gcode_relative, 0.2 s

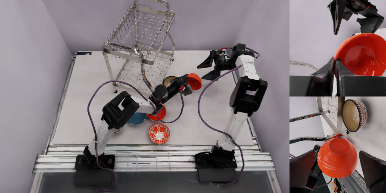R 442 -270 188, 32 82 -48, -13 -46 -88, 85. L 398 -177 205, 55 -80 24, -54 -56 -63, 5. Camera -177 25 969, 51 2 -86, 0 -100 -3

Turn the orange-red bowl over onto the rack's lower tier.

T1 G91 G1 X0.3 Y-0.2 Z-0.4 A-0.1 B0.1 C0.0 S85.4
T2 G91 G1 X0.4 Y-0.2 Z0.3 A-0.1 B0.2 C0.1 S0.0
